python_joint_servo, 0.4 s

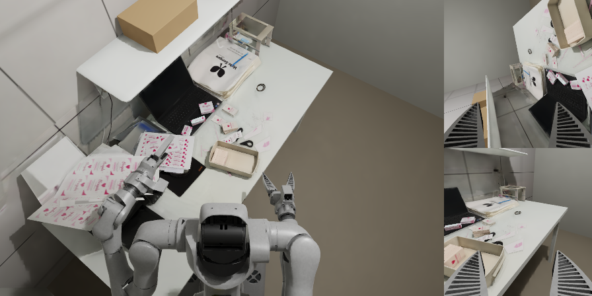R joints -128 6 7 -163 3 -17 9, 335 -250 204, 92 2 -38, 2 -100 -1, 119. L joints 89 8 -60 -162 21 -38 -58, 373 229 400, 88 -38 -27, -14 34 -93, 119. Camera -138 2 1374, 46 1 -89, 2 -100 0
right.servo_j([-2.227, 0.109, 0.127, -2.837, 0.048, -0.300, 0.165])
right.gripper.move(0.119)
left.servo_j([1.551, 0.135, -1.047, -2.820, 0.370, -0.662, -1.014])
left.gripper.move(0.119)

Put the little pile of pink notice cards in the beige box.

left.servo_j([1.693, 0.020, -0.645, -2.747, 0.422, -0.251, -0.864])
